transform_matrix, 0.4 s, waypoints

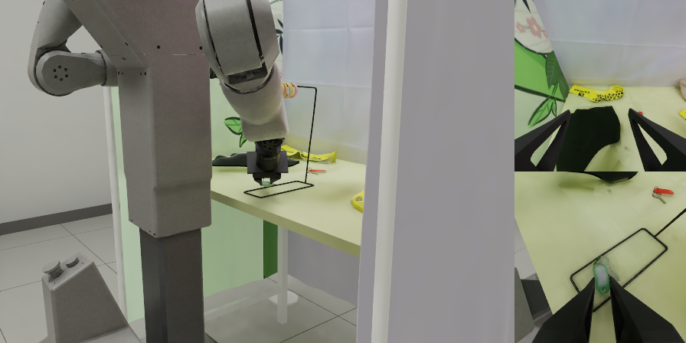R 245 -85 37, 40 57 -72, 82 -57 0, 22. L 442 242 273, 92 -2 -39, 0 -100 4, 89. Camera -518 -1061 338, 59 78 -22, 80 -60 -1
right matrix: 0.407 0.824 0.395 0.245 0.595 -0.567 0.570 -0.085 0.693 0.003 -0.720 0.037; gripper: 0.022
left matrix: 0.388 -0.001 0.922 0.442 0.036 -0.999 -0.016 0.242 0.921 0.040 -0.387 0.273; gripper: 0.089

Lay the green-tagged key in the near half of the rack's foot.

right matrix: 0.403 0.822 0.403 0.244 0.590 -0.570 0.572 -0.084 0.700 0.007 -0.714 0.034; gripper: 0.012
left matrix: 0.388 -0.001 0.922 0.441 0.036 -0.999 -0.016 0.244 0.921 0.040 -0.387 0.274
